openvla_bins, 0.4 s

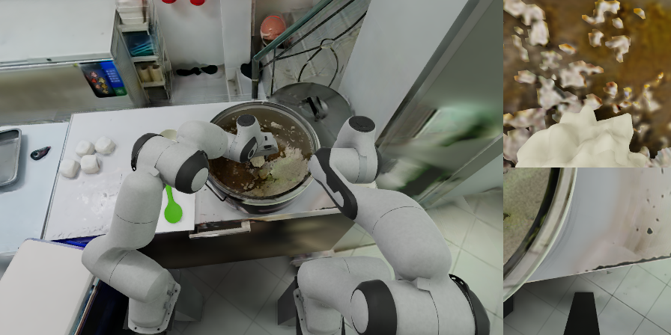R 286 26 1034, -2 51 86, 100 5 -1, 46. L 25 -43 1358, 16 47 87, 98 -18 -8, 64. Camera 1478, 2 -50 -86

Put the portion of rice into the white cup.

128 128 128 128 128 128 152 129 98 77 128 128 128 209
